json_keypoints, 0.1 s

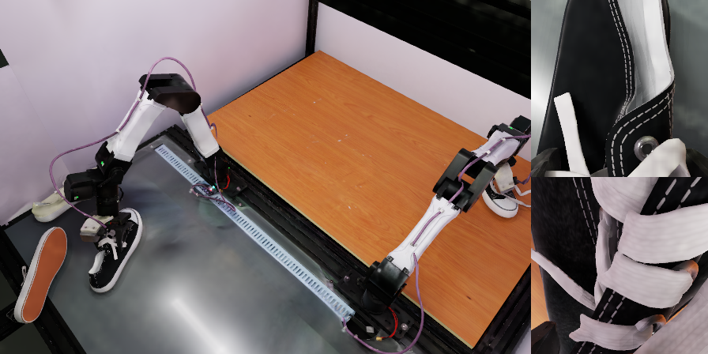R 599 -299 44, 42 9 -90, -82 46 -34, 54. L -399 293 46, -44 -39 -81, -64 77 -2, 56. Camera -504 -418 1026, 45 46 -76, 71 -70 0
{"right": {"points": [547.6, -309.6, 151.6, 629.0, -316.1, 56.1, 568.2, -281.6, 30.9]}, "left": {"points": [-345.8, 340.0, 143.0, -423.1, 322.2, 45.3, -374.7, 264.1, 46.9]}}

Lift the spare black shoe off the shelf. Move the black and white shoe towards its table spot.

{"right": {"points": [552.8, -315.4, 149.8, 618.4, -315.2, 48.1, 592.6, -300.4, 36.5]}, "left": {"points": [-344.3, 340.5, 136.9, -407.9, 307.7, 39.2, -387.8, 282.2, 40.1]}}
